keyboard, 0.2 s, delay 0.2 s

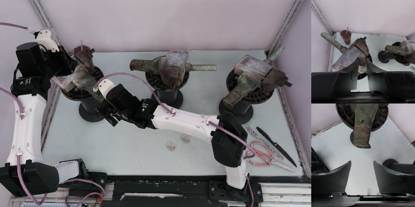R -188 753 448, -61 54 59, 63 -12 77, 75. L -336 623 568, 19 39 90, 97 -21 -11, 24. Camera 967, -3 85 52, 100 4 0

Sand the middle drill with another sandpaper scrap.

R> d22 f17 s7 L> d25 f7 w4 i2 j2 x24
